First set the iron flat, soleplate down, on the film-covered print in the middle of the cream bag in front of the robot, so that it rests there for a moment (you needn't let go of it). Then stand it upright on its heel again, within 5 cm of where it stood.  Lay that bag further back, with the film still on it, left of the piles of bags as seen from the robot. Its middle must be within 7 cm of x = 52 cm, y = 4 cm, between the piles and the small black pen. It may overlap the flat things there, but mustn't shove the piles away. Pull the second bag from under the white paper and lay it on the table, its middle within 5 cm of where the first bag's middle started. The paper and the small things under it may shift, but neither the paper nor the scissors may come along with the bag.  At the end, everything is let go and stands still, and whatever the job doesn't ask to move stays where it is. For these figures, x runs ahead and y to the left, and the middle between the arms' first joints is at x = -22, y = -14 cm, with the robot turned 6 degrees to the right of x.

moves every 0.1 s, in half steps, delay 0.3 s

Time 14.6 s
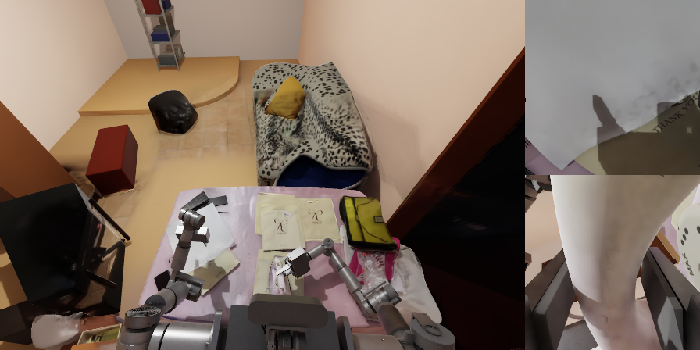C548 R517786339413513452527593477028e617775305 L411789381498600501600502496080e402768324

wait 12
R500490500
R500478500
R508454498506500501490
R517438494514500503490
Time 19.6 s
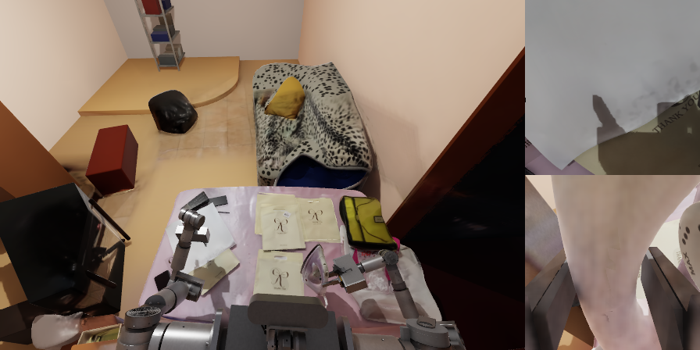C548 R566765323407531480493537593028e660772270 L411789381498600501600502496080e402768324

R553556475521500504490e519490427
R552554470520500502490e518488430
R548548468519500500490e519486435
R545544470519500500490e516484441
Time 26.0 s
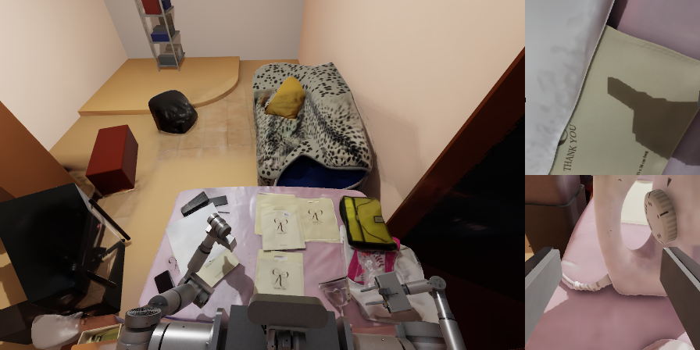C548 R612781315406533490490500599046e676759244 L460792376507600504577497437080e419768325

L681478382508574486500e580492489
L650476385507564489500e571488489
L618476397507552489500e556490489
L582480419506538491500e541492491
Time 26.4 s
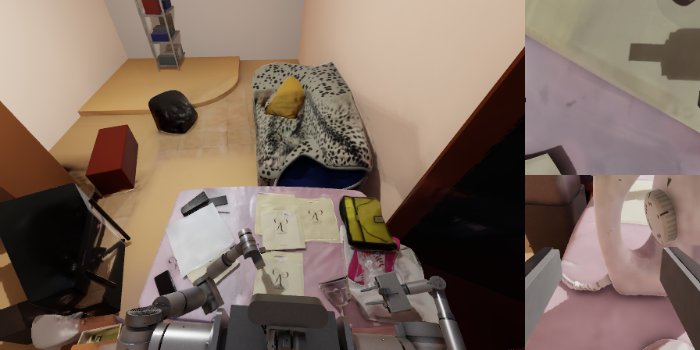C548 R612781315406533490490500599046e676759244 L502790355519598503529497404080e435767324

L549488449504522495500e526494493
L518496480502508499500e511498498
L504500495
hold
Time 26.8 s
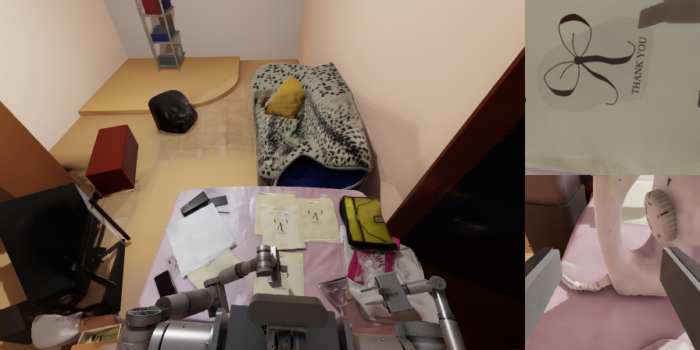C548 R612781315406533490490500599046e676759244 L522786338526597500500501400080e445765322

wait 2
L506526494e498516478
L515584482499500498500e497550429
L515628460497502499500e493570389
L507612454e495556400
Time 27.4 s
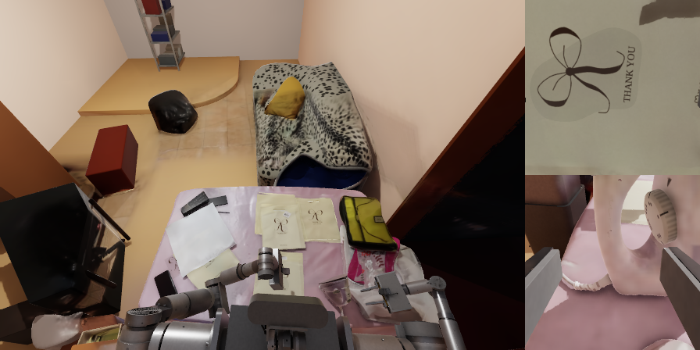C548 R612781315406533490490500599046e676759244 L523790337526596501499501400080e445769316

L502554468e497526450
L500514488
hold
hold
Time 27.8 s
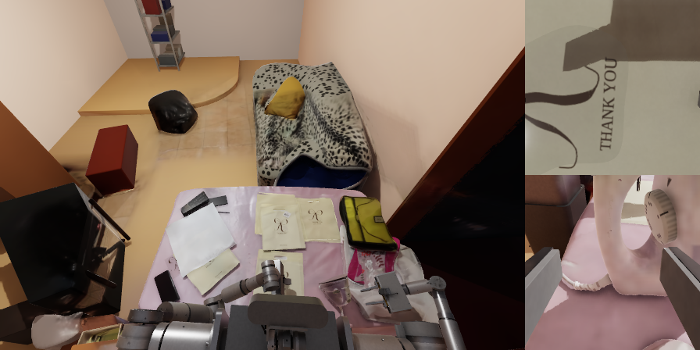C548 R612781315406533490490500599046e676759244 L525807331526597499498500400080e445776305

hold
L500502500500502500467
L500504500500502500467
L500504500500500500485
L500506500
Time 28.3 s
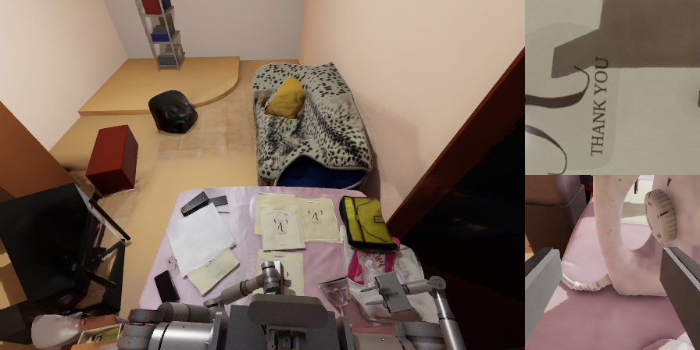C548 R612781315406533490490500599046e676759244 L525807331526596499498500400056e445776303

L500506500
L500506500
L500506500
L498506501
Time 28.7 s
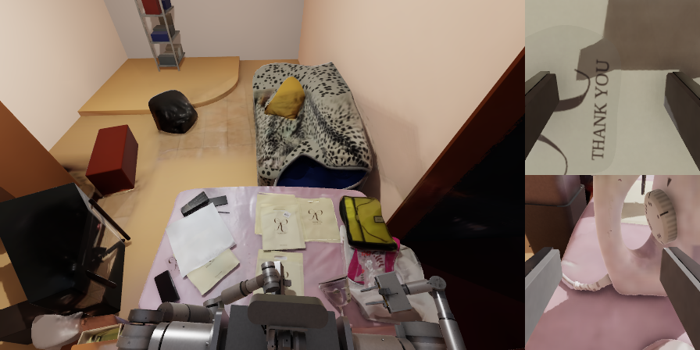C548 R612781315406533490490500599046e676759244 L525808331527596499498500400048e444777303

L498504501
L499504498
L499506498
L500506500
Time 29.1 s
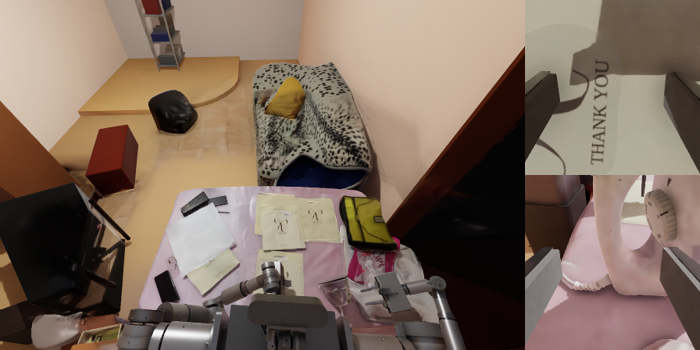C548 R612781315406533490490500599046e676759244 L525809331526596499498500400048e444777303

L500506500
L500506500
L500506500
L500506500
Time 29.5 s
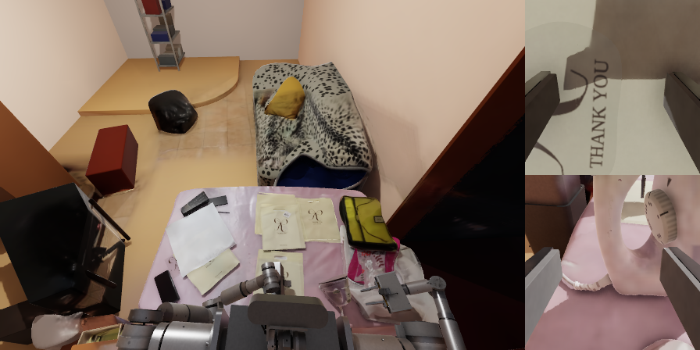C548 R612781315406533490490500599046e676759244 L525810331527596499498500400048e444777303

L497506499
L497504499e504504488
L500504500e507502489
L500500500
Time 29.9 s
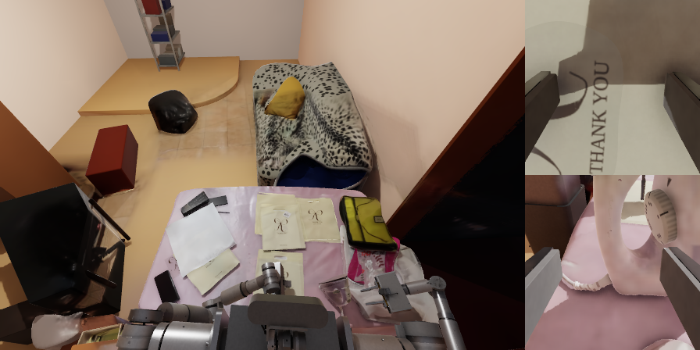C548 R612781315406533490490500599046e676759244 L525811331526596499497500400048e444777302

L500500500
hold
hold
L500500500500500500460
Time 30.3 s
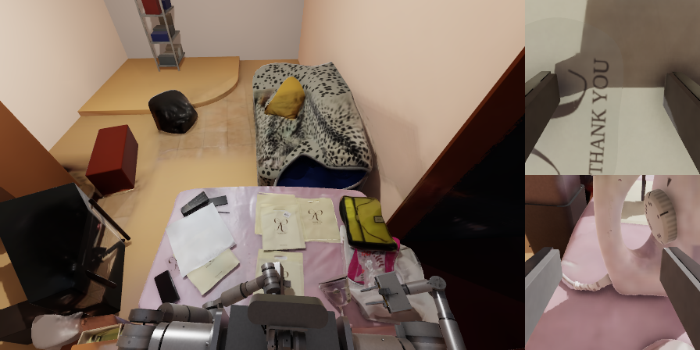C548 R612781315406533490490500599046e676759244 L525811332527596500498500400048e444778301

L500500500500500500460
L500500500500500500473
L500500500500500500491
L500500500500500500493
L500500500500500500493
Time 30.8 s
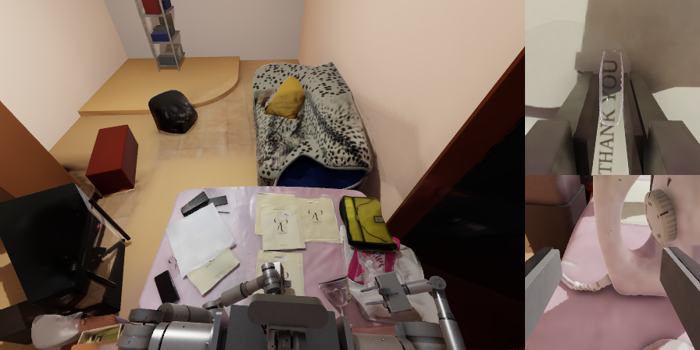C548 R612781315406533490490500599046e676759244 L525811331527596500497500400008e444778301

L500500500500500500493
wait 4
L500484500
L500468500
L503444501
L503426501497500499493
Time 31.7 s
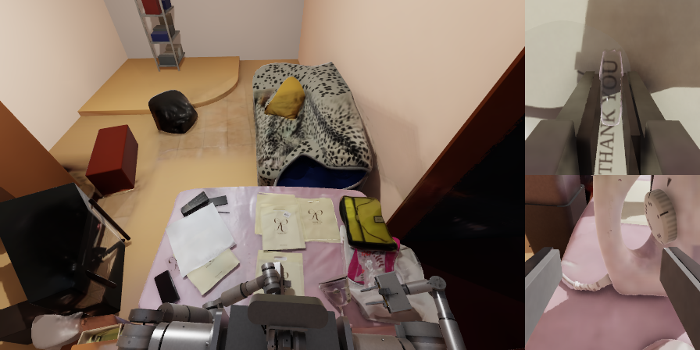C548 R612781315406533490490500599046e676759244 L524810331526597499497500400008e446777302

L505420504
L504418507e521462553
L503418512497500499493e506454578
L496422524
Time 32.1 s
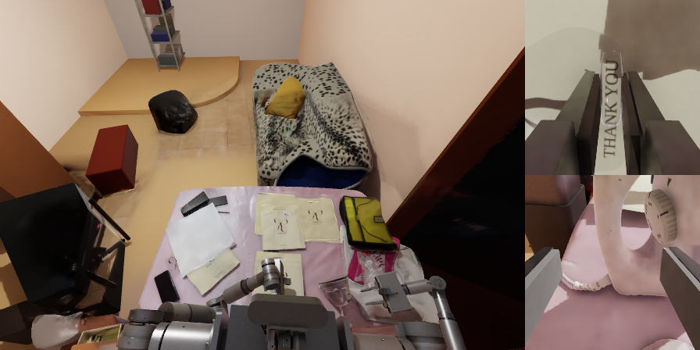C548 R612781315406533490490500599046e676759244 L524797331525597498497498400008e449773307

L494420529500500500493
L493420528e494440579
L492422529499500498493e492438575
L490422530
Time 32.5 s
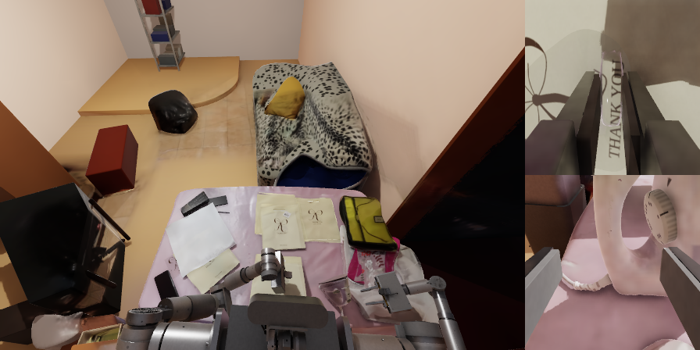C548 R612781315406533490490500599046e676759244 L524781333525597495497495400008e452763319

L490422530500500500493
L491424527e493430561
L489424532499500498493e490428560
L486424534498498501493
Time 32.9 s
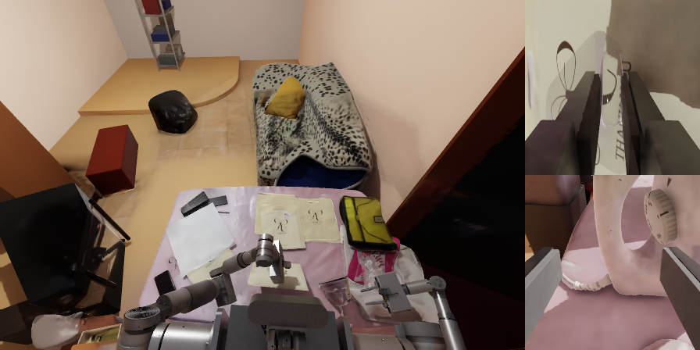C548 R612781315406533490490500599046e676759244 L522765338526596493497493400008e451751333

L486424534
L488424531499500498493e484426547
L490442525e472434546
L487456524500500500493
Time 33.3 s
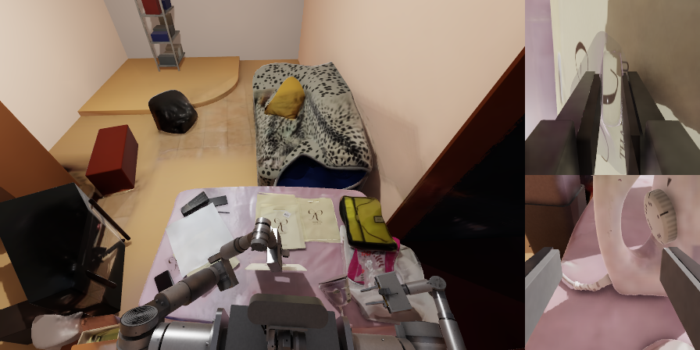C548 R612781315406533490490500599046e676759244 L519750344525596491497491400008e450738343

L494478513
L500494504e492488510
Le493492507
L498500504
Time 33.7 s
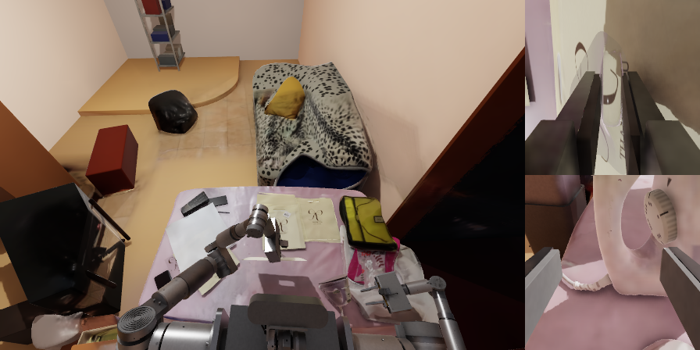C548 R612781315406533490490500599046e676759244 L517740348526596489497490401008e448728349

hold
hold
L497500518500492500493e495498503
L491504569498470501493e478494511
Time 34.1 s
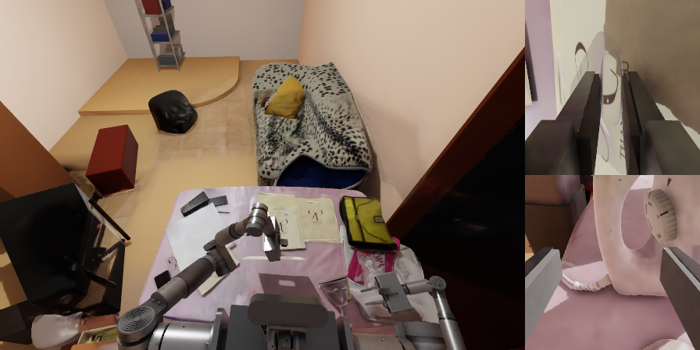C548 R612781315406533490490500599046e676759244 L517740348526596489497490401008e446727350

L473508636496442500493e458486519
L440512696496418500493e437482527
L395514738497402502493e422474529
L344514755498394501493e413468527
L296510752501392502493e408466526
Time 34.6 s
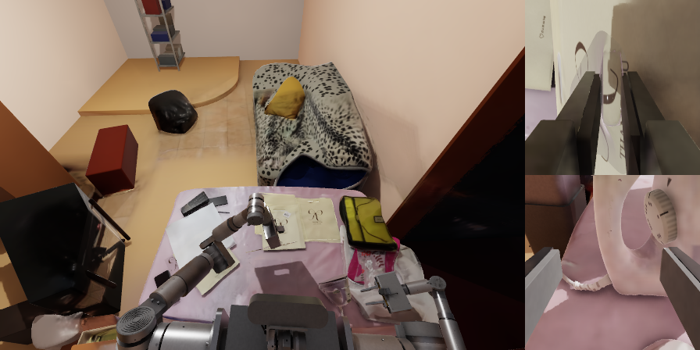C548 R612781315406533490490500599046e676759244 L509742381529596500544487411008e437724353

L261512719500396504493e411462519
L253510675501406502493e417464514
L271508628501422502493e425468508
L318506581501444502493e445472506
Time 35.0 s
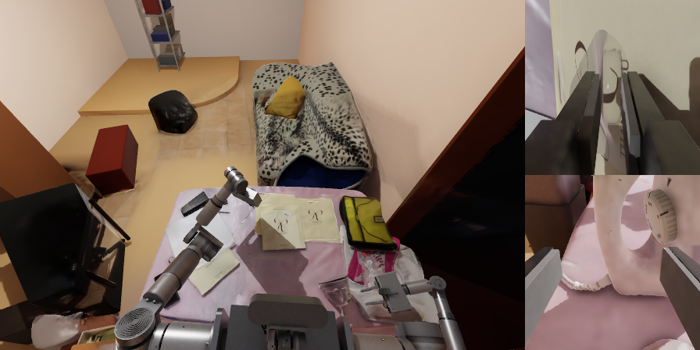C548 R612781315406533490490500599046e676759244 L472745426521596519591488461008e422719358

L385502542499466503493e466484502
L457500514500486500493e487492501
L492498502
hold
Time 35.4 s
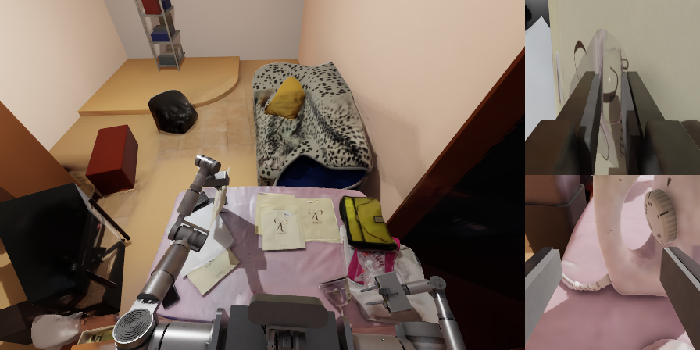C548 R612781315406533490490500599046e676759244 L434747445509596526599490504008e411714359

hold
hold
hold
L554558504498500504493e536522497
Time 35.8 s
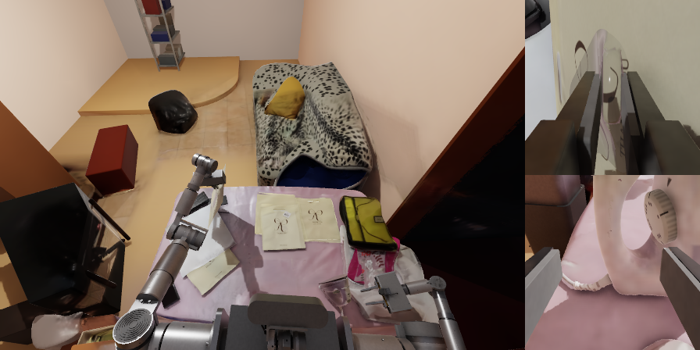C548 R612781315406533490490500599046e676759244 L433746446509596527599490505008e413715359

L660666500499500510493e602564482
L689686483499504510493e617576473
L606600475496506505493e564540482
L530524488
hold
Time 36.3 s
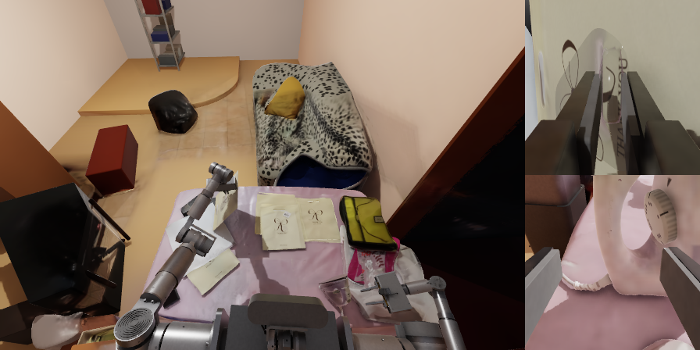C548 R612781315406533490490500599046e676759244 L459773445504596527600494505008e421721357

hold
hold
L512518500e504500500
L535566500499502503493e513500499
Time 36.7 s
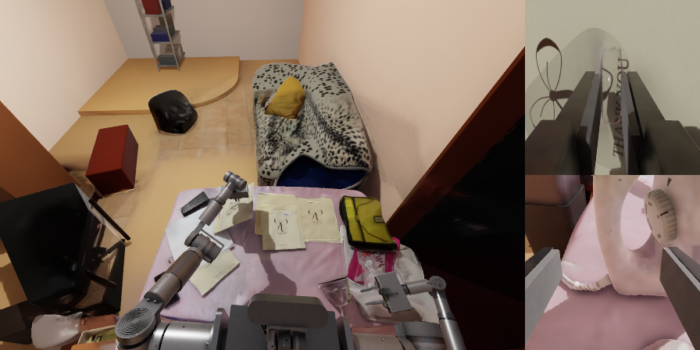C548 R612781315406533490490500599046e676759244 L461774445504596526600495504008e427724356

L550616497497502507493e525500499
L541640494498500508493e533498496
L525628492498500508493e530502496
L507584493500500507493e521500496
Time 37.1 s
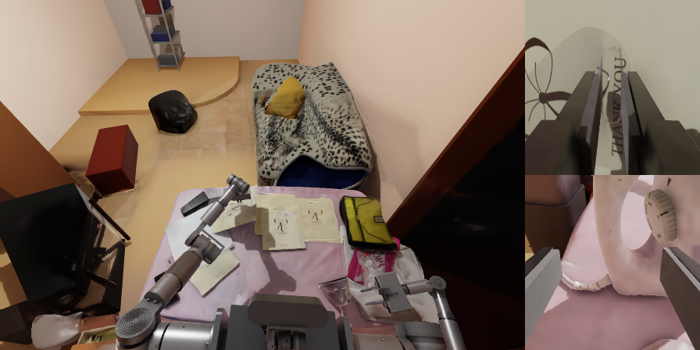C548 R612781315406533490490500599046e676759244 L467787446503596527600496504008e429724355

L500530496e506502499
L499506498
hold
hold
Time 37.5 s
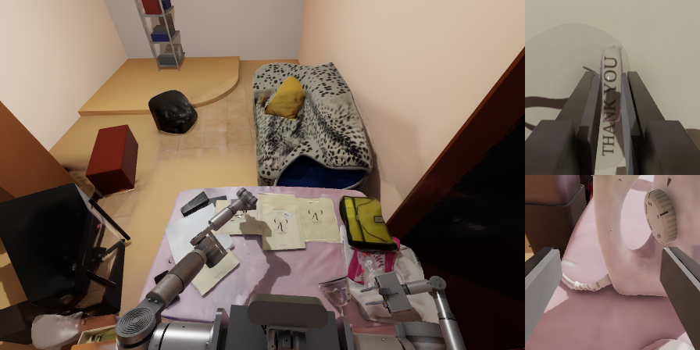C548 R612781315406533490490500599046e676759244 L470805445498596526600501505008e433724355

hold
hold
L500500500500500500539
L500500500500500500539
L500500500500500500524
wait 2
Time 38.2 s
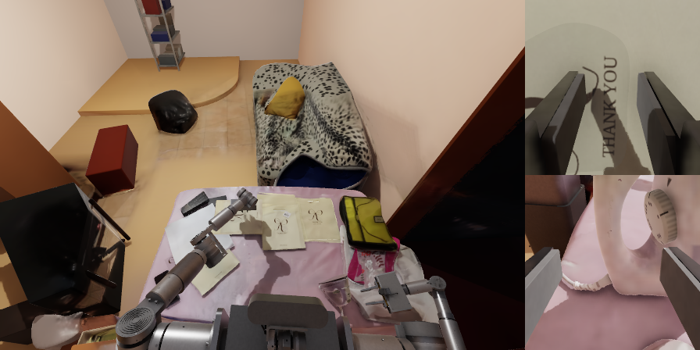C548 R612781315406533490490500599046e676759244 L470805445498596526600501505046e433724355

hold
hold
L500492500
L500484500
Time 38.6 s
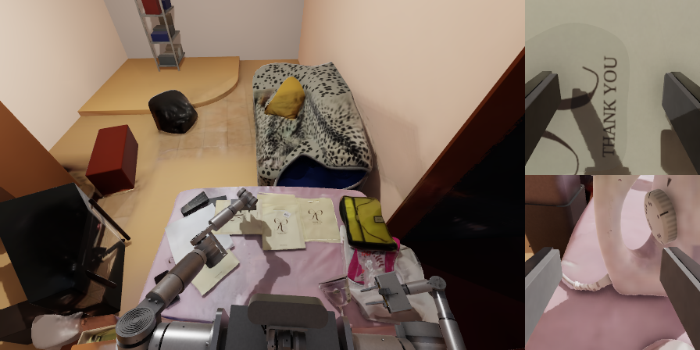C548 R612781315406533490490500599046e676759244 L470805445498596526600501505047e433724355

L498458492
L494432483
L490420476
L488420470
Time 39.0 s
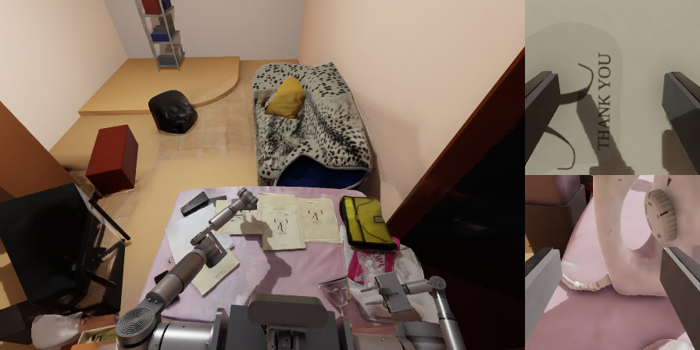C548 R612781315406533490490500599046e676759244 L471800444498597526600501504047e431724355

L491440477
L495460489e473492505
L497482495e484492505
L496494500
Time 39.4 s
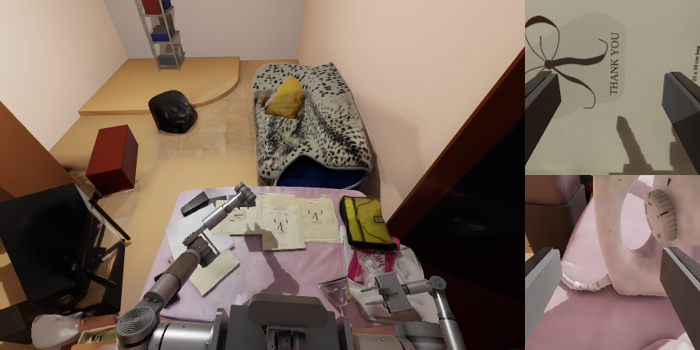C548 R612781315406533490490500599046e676759244 L469784438499596527600500504047e424726356

hold
hold
hold
hold
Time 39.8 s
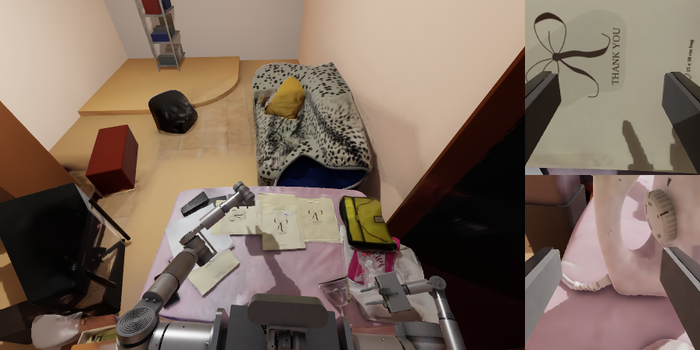C548 R612781315406533490490500599046e676759244 L469782437499596526600500504047e421726356

L500500496e497502499
L504504479496506500500e492512495
L507510454493516500500e486526492
L511514430491524501500e477540486
L508516413489528502500e474548481
L502516396487532501500e469554477
L495516381485538502500e465558470
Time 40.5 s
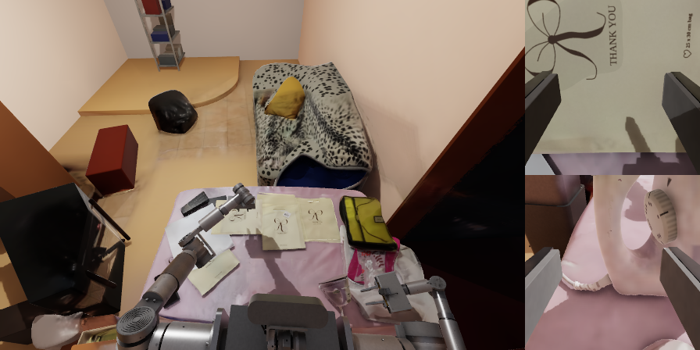C548 R612781315406533490490500599046e676759244 L470783426501598521600501491047e417732354

L484514374486540504500e463560466
L477508371488542503500e461560463
L469504369488542503500e462558460
L462502378490540504500e463554459
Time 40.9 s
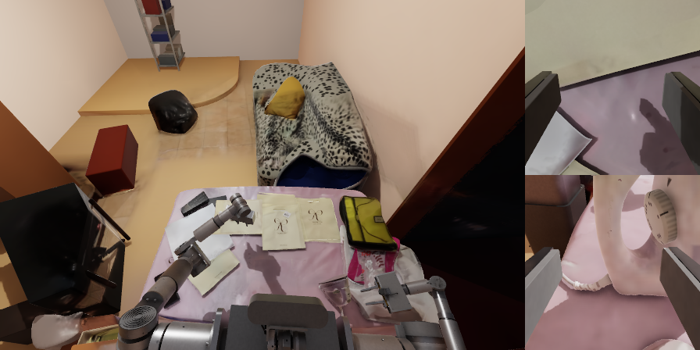C548 R612781315406533490490500599046e676759244 L469785404503599512594501467047e411741349

L457502388493538504500e463548459
L456500398494536501500e467542462
L459500417495530503500e473534467
L469498442497520502500e481522477
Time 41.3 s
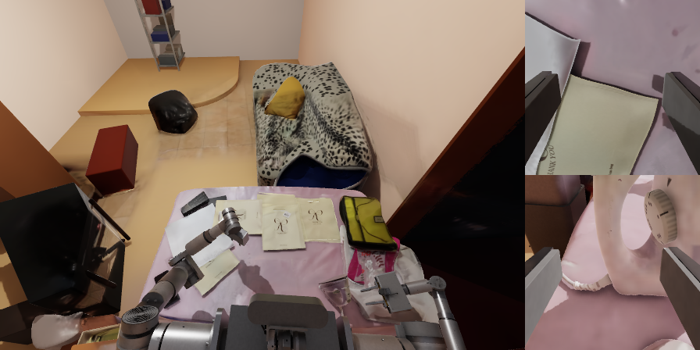C548 R612781315406533490490500599046e676759244 L461785378502600504580501440047e404752341

L481500465498512501500e488514484
L494502487e496506493
hold
hold
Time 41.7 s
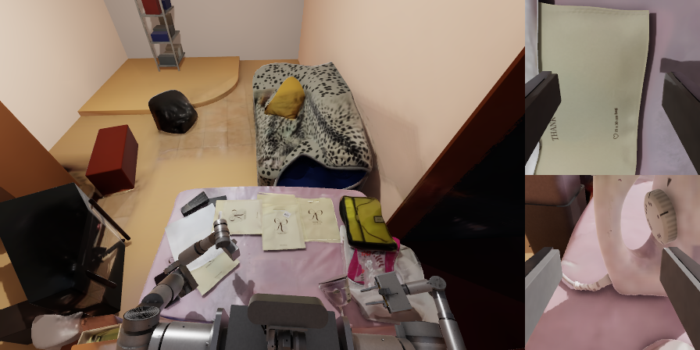C548 R612781315406533490490500599046e676759244 L455785365500600501569500428047e400757336

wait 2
L505524497e492508491
L517582485e477526470
L519626470e465536454
L508612467e468532459
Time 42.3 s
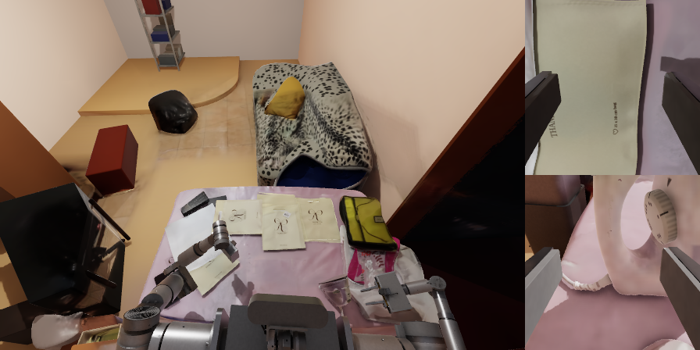C548 R612781315406533490490500599046e676759244 L455787364501600501569500427047e398759334

L497552480e485514479
L496512493
hold
hold
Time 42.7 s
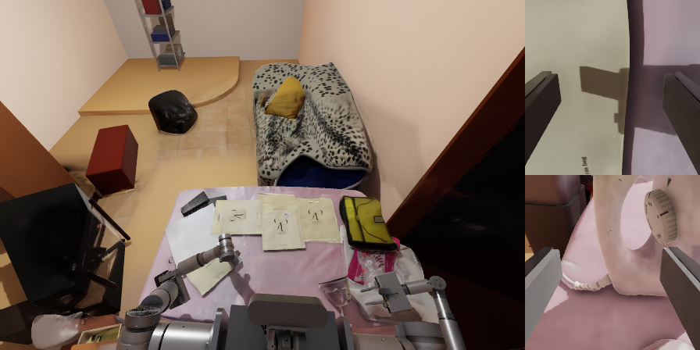C548 R612781315406533490490500599046e676759244 L458806359500600500568500427047e394764328

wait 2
L500502500
L500504500
L500504500e516518483
L500504500e520522479
L506506494
L502506496
L502506499
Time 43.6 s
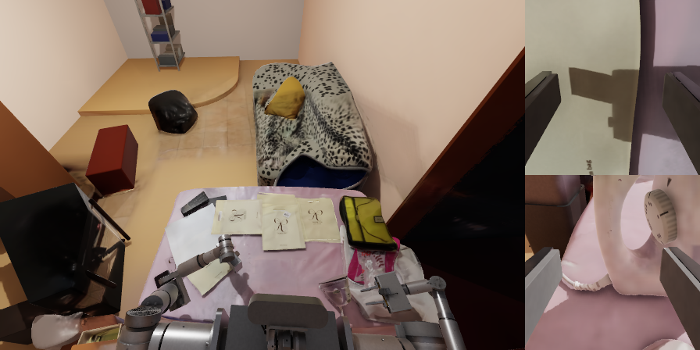C548 R612781315406533490490500599046e676759244 L457807360500600501568501427047e395766326

L500506500e514516484
L500506500e516518481
L504506495
L501506497
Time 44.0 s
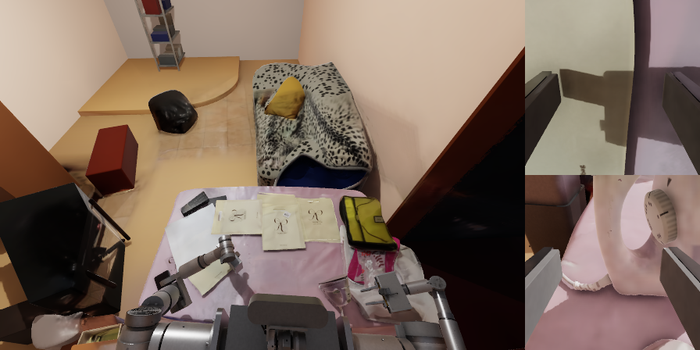C548 R612781315406533490490500599046e676759244 L457808360500600501568501427047e397768324

L500506500
L500506500
L502504499e515512486
L500504500e516514483
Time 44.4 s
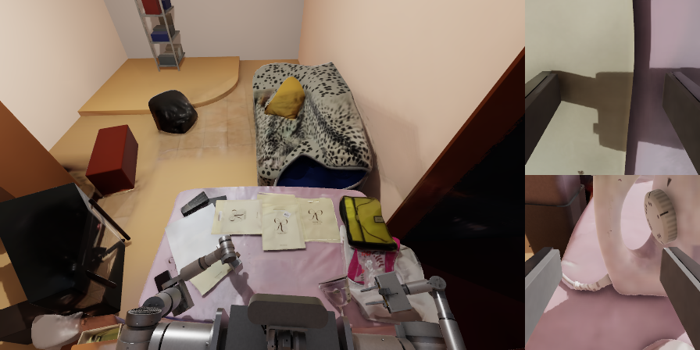C548 R612781315406533490490500599046e676759244 L458809359500600500568500427047e398770322

L504506495
L501506497
L500506500
L500506500
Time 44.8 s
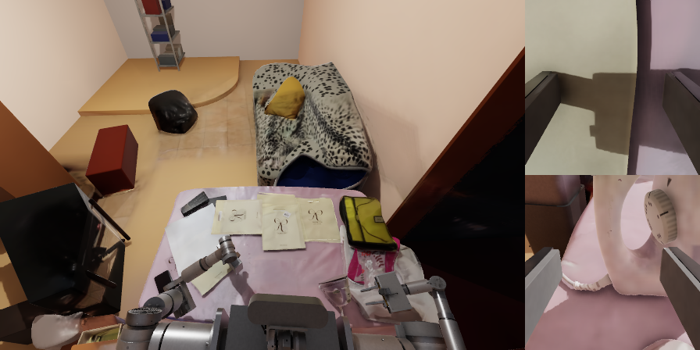C548 R612781315406533490490500599046e676759244 L458810359500600501568500427047e400771321

L500500500
L500500500
hold
L500500500
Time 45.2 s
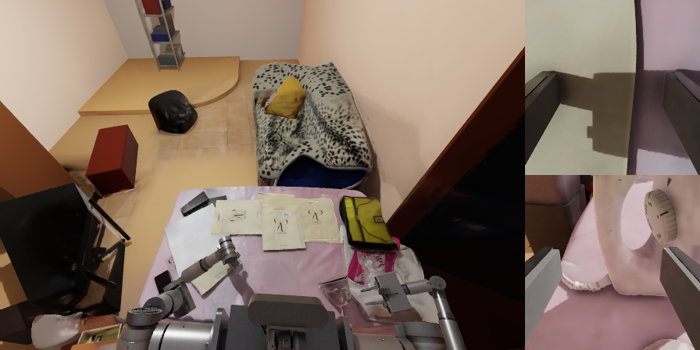C548 R612781315406533490490500599046e676759244 L458810360500600501569500427047e400771320

L500496500
L501496497
hold
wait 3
L500500500500500500460
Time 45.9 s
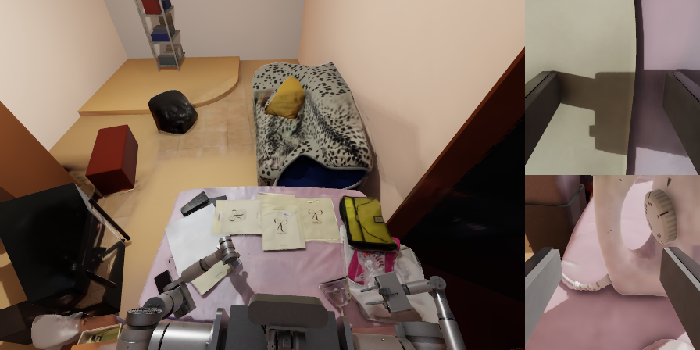C548 R612781315406533490490500599046e676759244 L457810359500600501569501427047e400771320

L500500500500500500460
L500500500500500500473
L500500500500500500491
L500500500500500500493
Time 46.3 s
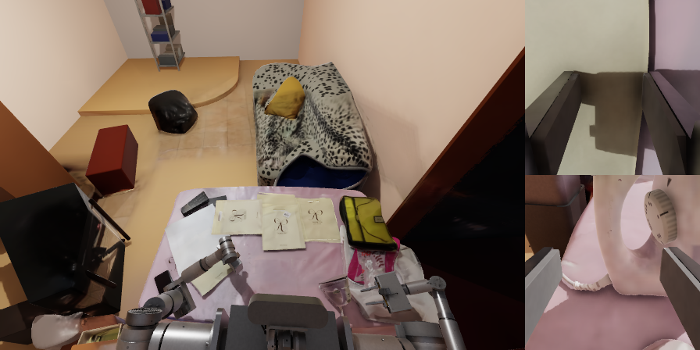C548 R612781315406533490490500599046e676759244 L457810359500600501569501427009e400771320

L500500500500500500493
L500500500500500500493
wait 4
L498482501500500496493
L497464502499500491493
L496440505498498485493
L497422507497498480493
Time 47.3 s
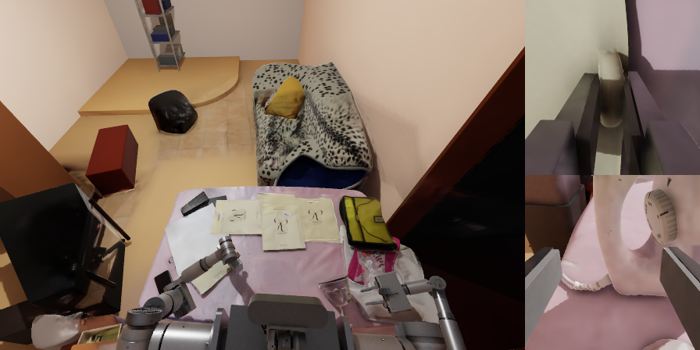C548 R612781315406533490490500599046e676759244 L458809359501600500568499427008e400771321

L498416513498496478493
L501416513498494478493
L505416520498492478493
L507416526498492478493e485464537
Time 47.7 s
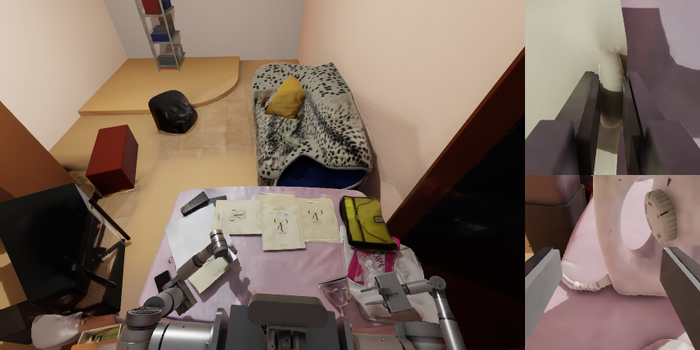C548 R612781315406533490490500599046e676759244 L457794360514599497568488428008e399768324

L506434525499492484493e477464535
L497450523501494490493
L502474511499498494493
L500492504
